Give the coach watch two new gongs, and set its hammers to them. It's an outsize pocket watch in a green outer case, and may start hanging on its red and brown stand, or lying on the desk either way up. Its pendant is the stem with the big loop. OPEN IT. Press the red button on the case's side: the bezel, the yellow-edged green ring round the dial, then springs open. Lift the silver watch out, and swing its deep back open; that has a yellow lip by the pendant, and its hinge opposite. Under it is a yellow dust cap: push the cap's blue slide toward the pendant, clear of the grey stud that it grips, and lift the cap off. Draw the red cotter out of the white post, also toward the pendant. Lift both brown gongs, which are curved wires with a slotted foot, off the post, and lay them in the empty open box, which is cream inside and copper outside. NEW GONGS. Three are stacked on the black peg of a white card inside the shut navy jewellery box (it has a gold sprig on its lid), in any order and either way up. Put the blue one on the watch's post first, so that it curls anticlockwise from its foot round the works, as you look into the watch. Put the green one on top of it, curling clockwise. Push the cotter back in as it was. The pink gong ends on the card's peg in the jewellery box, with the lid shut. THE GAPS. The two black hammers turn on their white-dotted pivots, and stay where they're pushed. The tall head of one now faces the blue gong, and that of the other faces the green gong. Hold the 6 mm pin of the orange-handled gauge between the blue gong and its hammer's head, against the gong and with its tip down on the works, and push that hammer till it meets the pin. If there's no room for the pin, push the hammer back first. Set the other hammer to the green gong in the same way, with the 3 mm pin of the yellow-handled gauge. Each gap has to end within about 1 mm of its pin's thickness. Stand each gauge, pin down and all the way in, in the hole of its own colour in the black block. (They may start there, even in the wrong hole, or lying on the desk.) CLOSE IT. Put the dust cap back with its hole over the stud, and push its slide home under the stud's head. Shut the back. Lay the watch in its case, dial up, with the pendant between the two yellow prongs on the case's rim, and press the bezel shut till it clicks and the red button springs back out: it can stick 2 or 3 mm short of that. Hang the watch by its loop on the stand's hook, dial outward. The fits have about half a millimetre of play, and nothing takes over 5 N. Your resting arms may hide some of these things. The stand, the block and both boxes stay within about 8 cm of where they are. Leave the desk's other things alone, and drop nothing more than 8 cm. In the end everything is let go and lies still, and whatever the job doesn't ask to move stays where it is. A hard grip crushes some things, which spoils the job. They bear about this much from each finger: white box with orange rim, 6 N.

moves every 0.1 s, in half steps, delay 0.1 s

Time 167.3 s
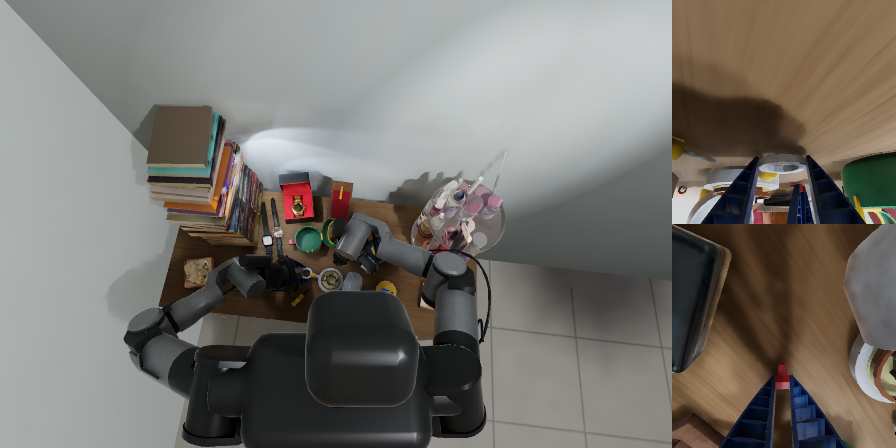C572 R513810319494600504436499423011e571719282 L481808304553583517469500595038e400723248

hold
hold
R500498500501498498516
R500498500501498498516
R498474499500496500513
R497450497500492500500
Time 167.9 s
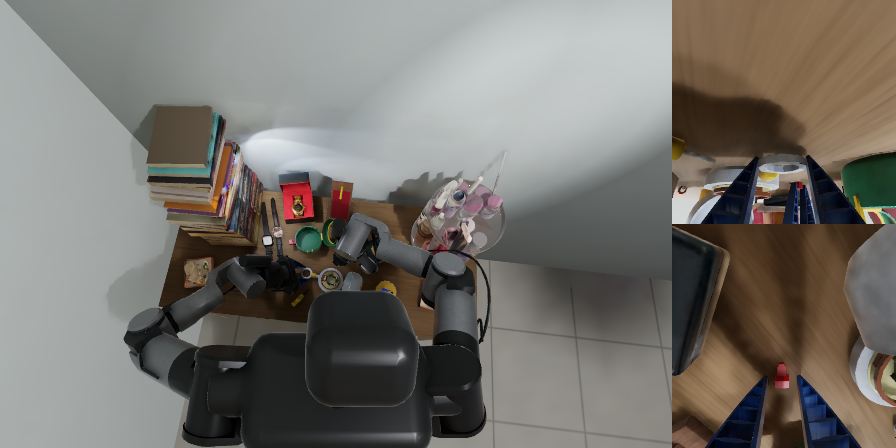C572 R513808319495600504437499422026e571718283 L481808304553583517469500595038e400723248

R491426483497466497500
R483416466494444494500
R478416462494432494500
R479424460494426494500
R479438464493426496500e480472519
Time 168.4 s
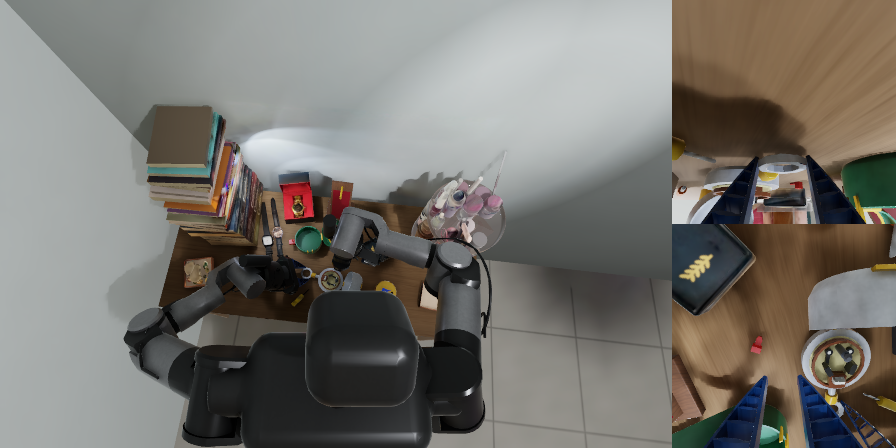C572 R510789310499600496482496402026e570711288 L481808304553583517469500595038e400723248

R477450466492426500500e477478514
R473468467493428502500
R475480472497428503500
R477500472499426504500
R476512476499426504500
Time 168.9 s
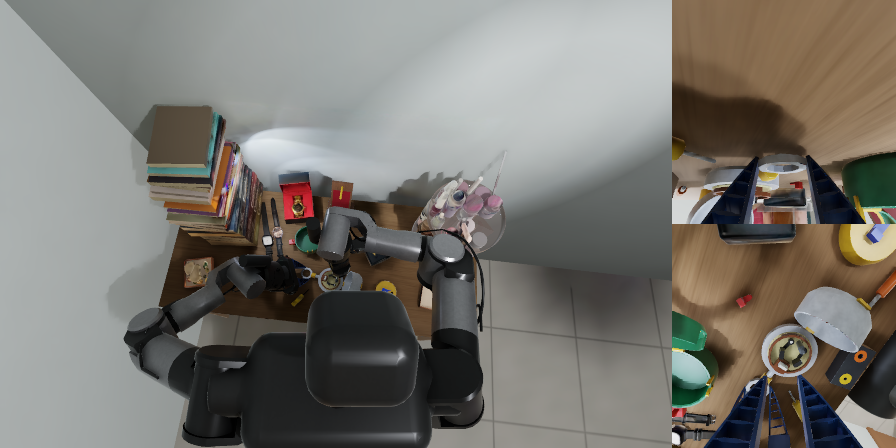C572 R504783302502600492550492414026e565706290 L481808304553583517469500595038e400723248

R475532480501426504500
R475546486505428506500
R480556492507436504500
R483560495505444504500
R489548496503462503500
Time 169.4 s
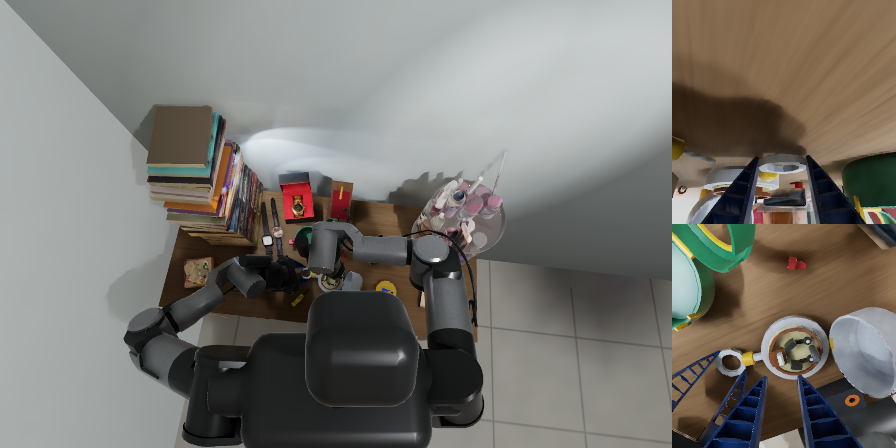C572 R497794299501600497592498461026e559708290 L481808304553583517469500595038e400723248

R492536498504476501500
R497518497502488501500
R501506496
hold
hold
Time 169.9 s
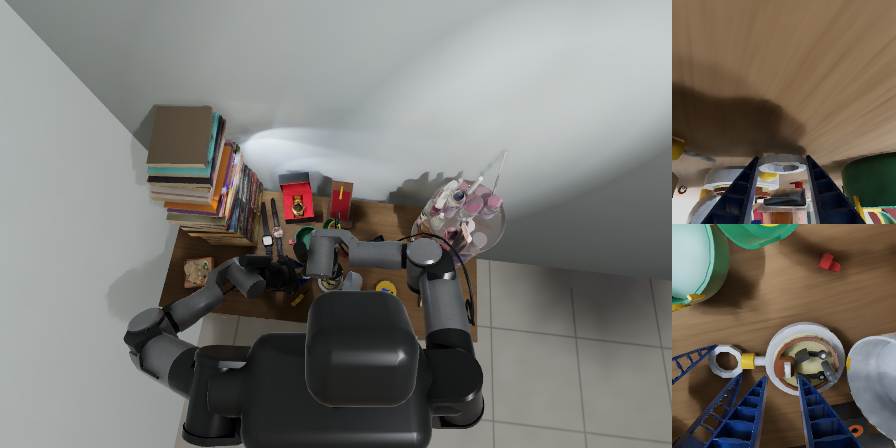C572 R496799298500600498596499471026e557711289 L481808304553583517469500595038e400723248

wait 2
R501516498
R503532497502502499500
R503534497
R501526496
R500518500
R501514498
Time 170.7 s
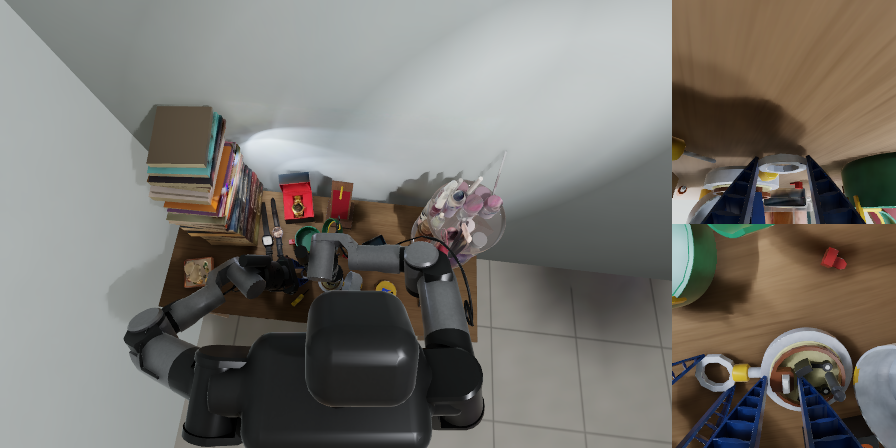C572 R497805298501600499595499470026e556713287 L481808304553583517469500595038e400723248

R500506500
hold
hold
hold
R498500499500500500483
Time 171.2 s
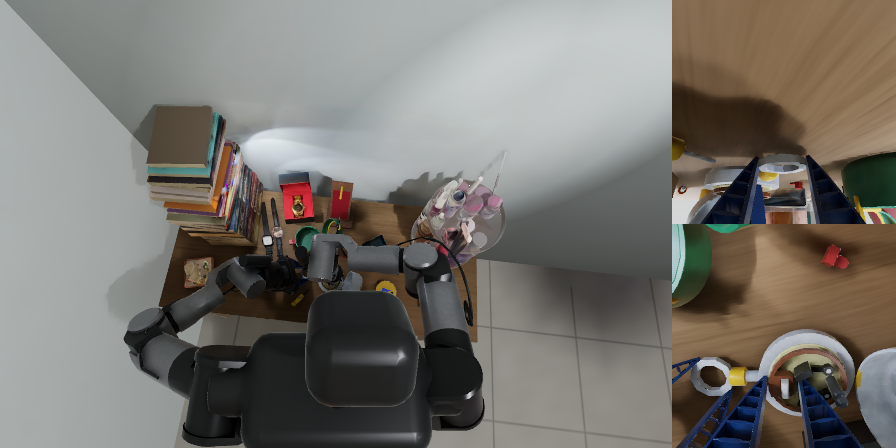C572 R497806298501600499595499470026e556714287 L481808304553583517469500595038e400723248

R500500500500500500483
R500500500500500500489
R500500500500500500489
R500500500500500500489
hold
R502494501
R500490500
R500486500
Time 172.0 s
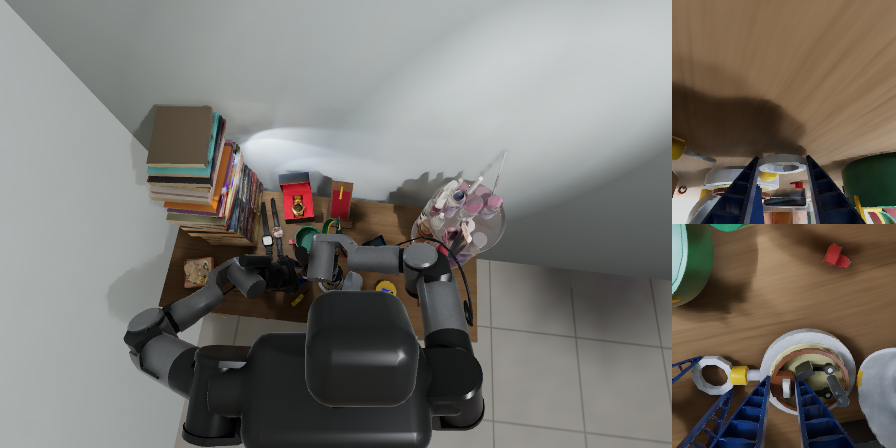C572 R497805298501600499595499470021e556713287 L481808303553583517469500595038e400723248

R500484500
R500484500
R500484500
R500490500
R499496502
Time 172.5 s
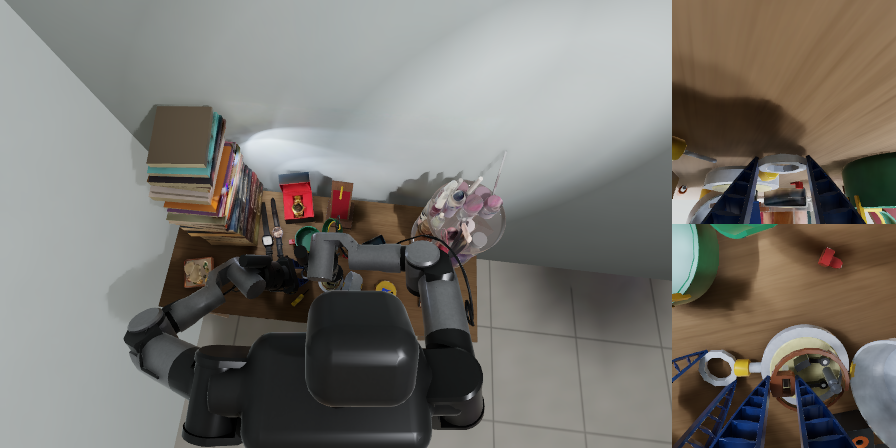C572 R497802298501600499595499470021e557712288 L481808303553583517469500595038e400723248

hold
hold
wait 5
R500476500 L500498500500500500538
R501452498 L500498500500500500538
R519426491500496487490 L490484497500500500526
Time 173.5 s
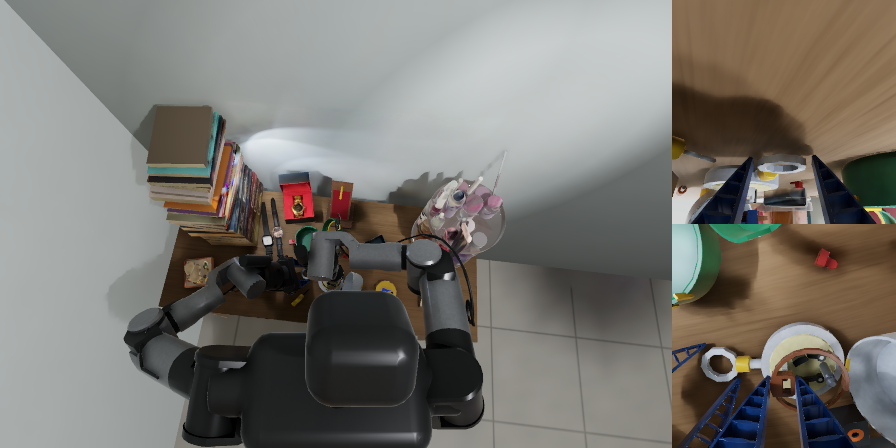C572 R497797298501600499595499470021e557709289 L481808304553583517469500595068e399722248

R541410483502492473490 L479470494500500500507
R561408479504486468490 L478468491
R579416474500482466490 L482474490
R601450472498476472490 L490486493
R613480472499472477490e549460511 L495496496
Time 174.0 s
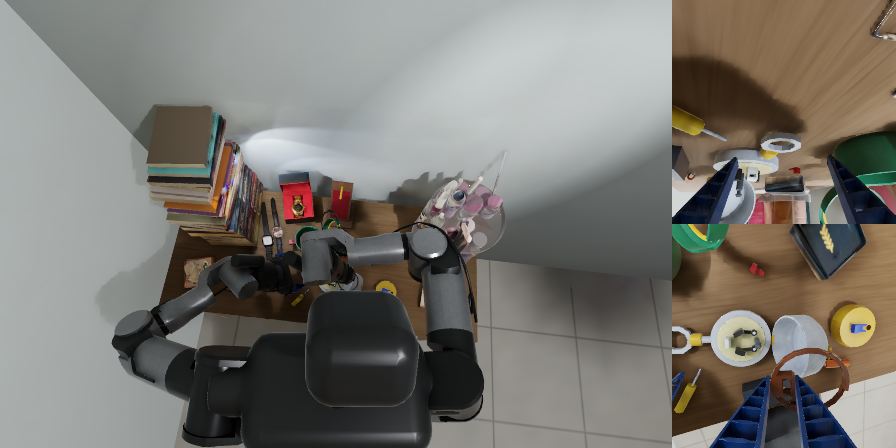C572 R515777291527596501595473482021e561699293 L477802303553583517469500595074e396718247

R624514469496470484490e572468505
R623532475495468494490
R625548475494468500490
R623556473492468506490
R623558473491468510490
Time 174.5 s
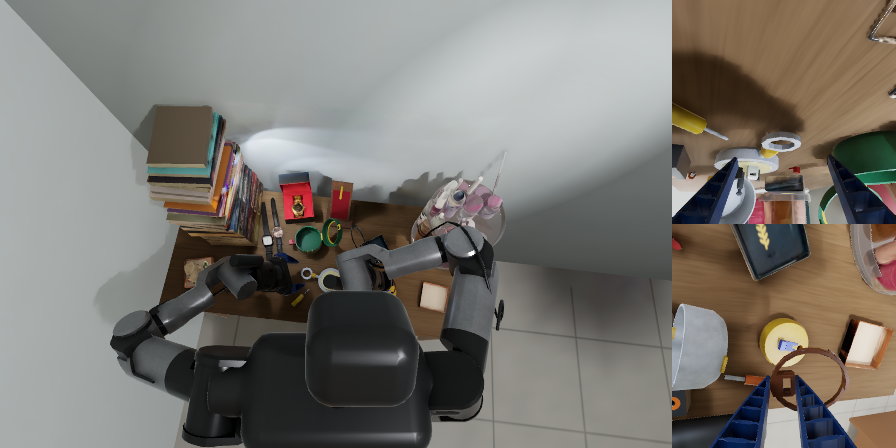C572 R546785286529595507595470512021e584693288 L477802302553583517469500595074e395717247

R623556473492468512490
R625554473495468517490
R628552472495466522490
R619542474496470520490e614466374
R608534476497476516490e584470381
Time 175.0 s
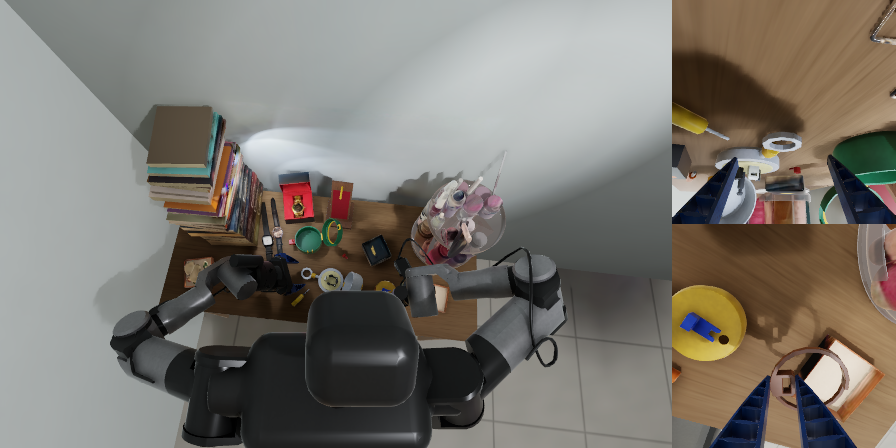C572 R575798282509599510588488546021e613686269 L477802302553583517469500595074e395717247

R576526484500486513490
R556518488500490508490
R526508491498494506490
R514504494
R502502494
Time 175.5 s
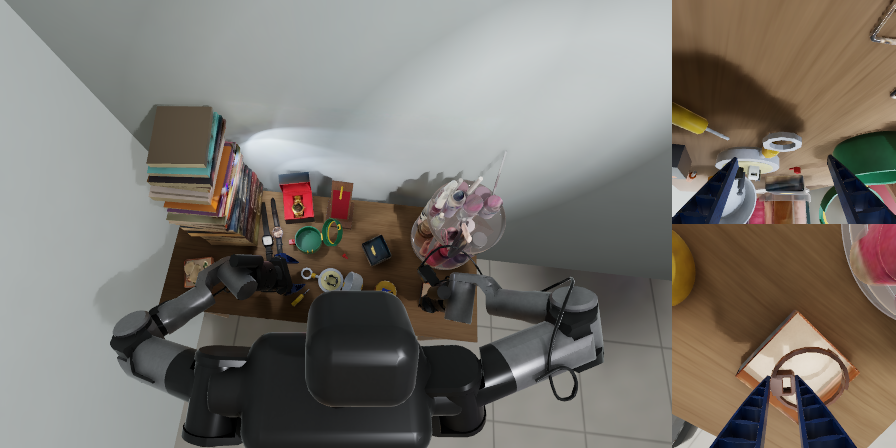C572 R586802280500599511585494553021e623681255 L477802302553583517469500595074e395717247

R502502494
R502502494
R500502494
R499502496
hold
hold
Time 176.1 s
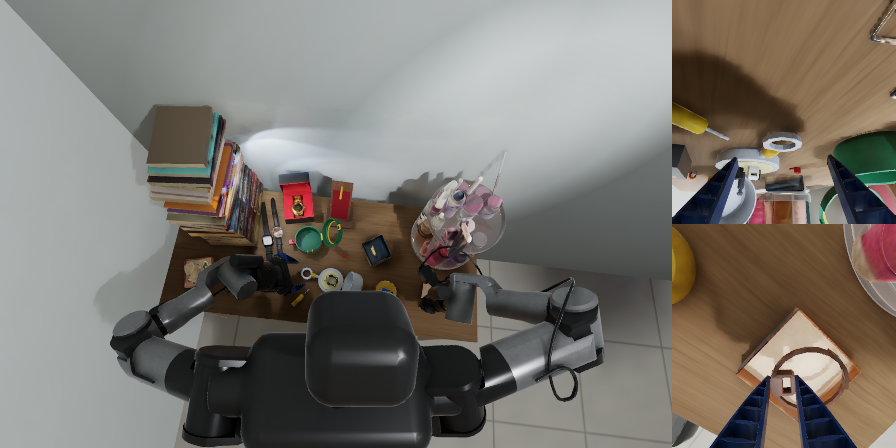C572 R586802280500599510585495553021e623682255 L477802302553583517469500595074e395717247

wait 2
R494518498
R490534497501500502490
R495534496
R501528496
R500516500e500520492
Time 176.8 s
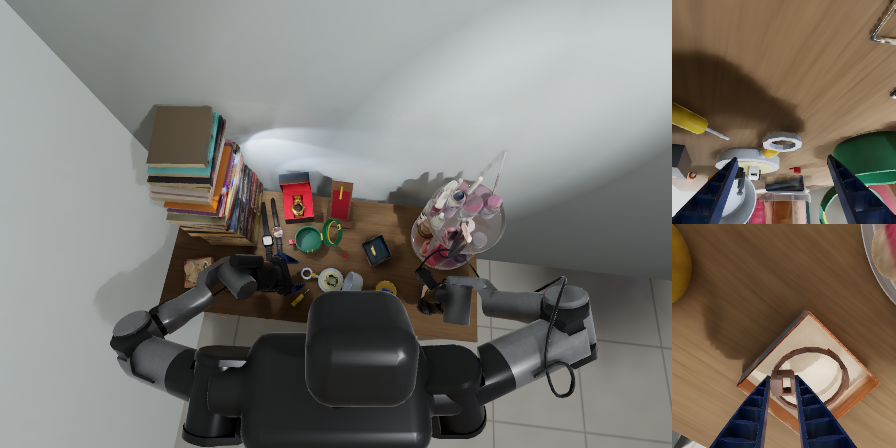C572 R585808279499599511585495553021e622686256 L477802302553583517469500595074e395717247

R500506500e504512489
hold
hold
hold
hold
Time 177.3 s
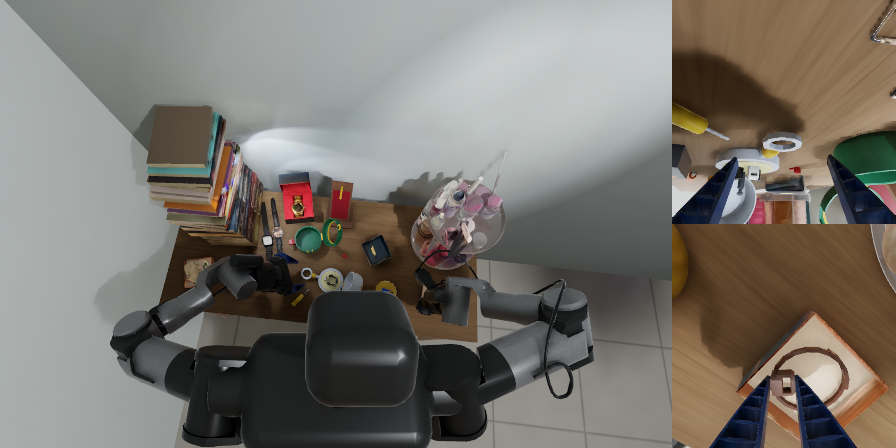C572 R584809279499599511585495553021e622688255 L477802302553583517469500595074e395717247

hold
R502500501501500498514
R502498501501500498506
R498476499
R495452496
R478452518513502506500
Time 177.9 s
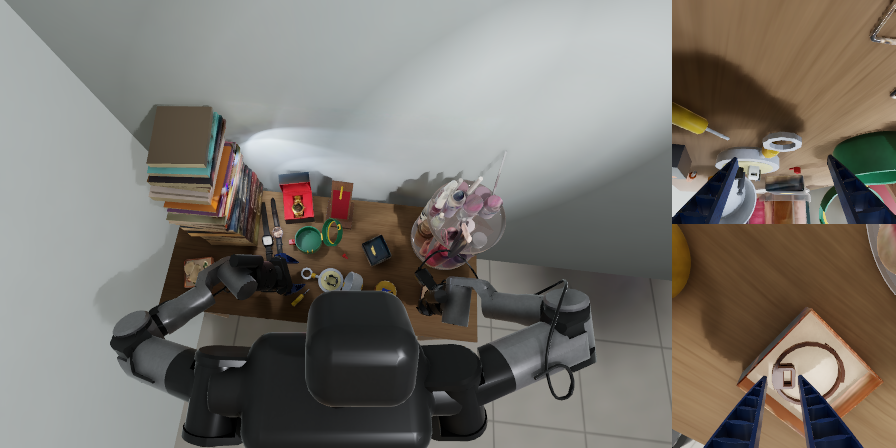C572 R585805278500599510585495553027e623687254 L477802302553583517469500595074e395717247

R455462538524502511500
R424474556536504519500
R404482573546506527500
R393496576549506532500
R396508579551508532500e486606471
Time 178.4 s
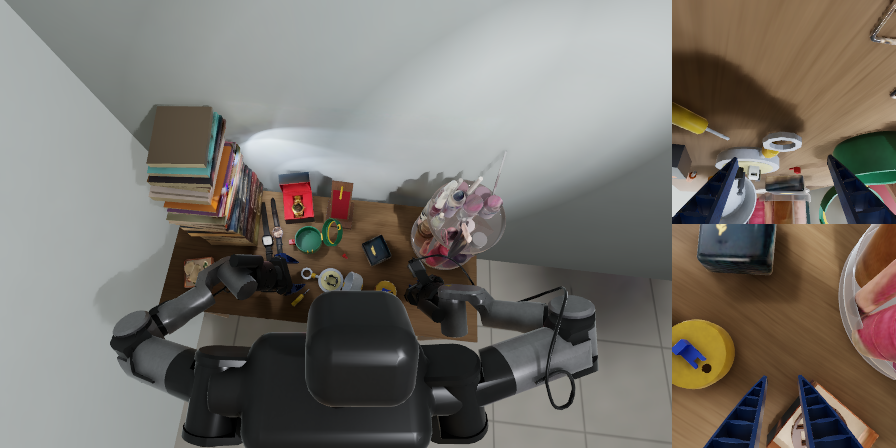C572 R566797297483587546588493546027e623692250 L477802302553583517469500595074e395717247

R413516574543508530500e478612464
R428520564537510530500
R451516550527508523500
R470514530516506515500
R486504519508504507500
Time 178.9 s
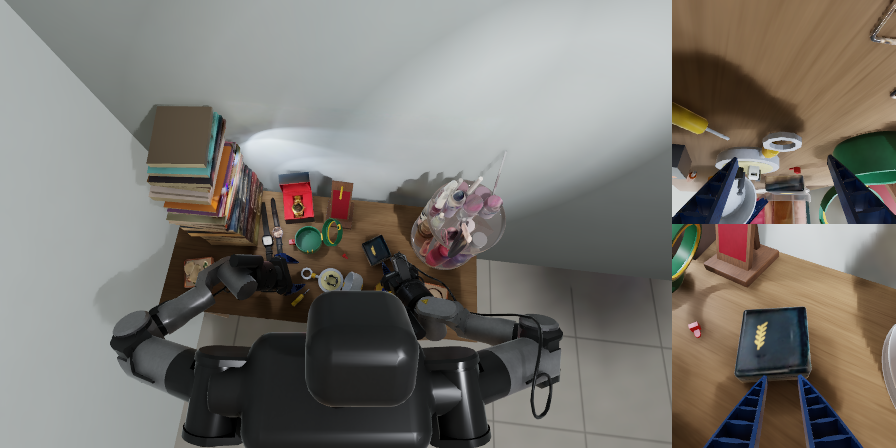C572 R549800313469562572592500540027e618712244 L477802302553583517469500595075e395717247

R495502503
hold
hold
hold
R498500501502500501540
R494500500502498501540
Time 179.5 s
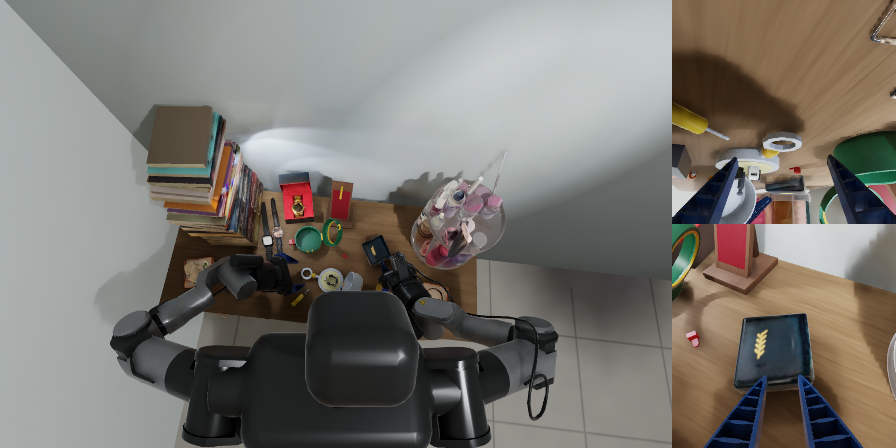C572 R548800314469562573592500539040e617715243 L477802302553583517469500595075e395717247

R494502498500498500540
R494502498500498500538
R492502498500498500526
R492504498501498498510
R490512512
